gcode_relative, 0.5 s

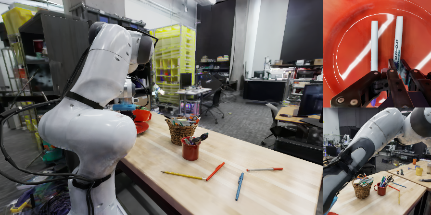R 383 510 21, -2 -2 -100, -75 67 0, 10. Camera -101 -386 409, 65 72 -24, 75 -67 0

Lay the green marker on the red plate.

G91 G1 X-0.1 Y-0.1 Z-0.3 A0.0 B0.0 C0.0 S0.0
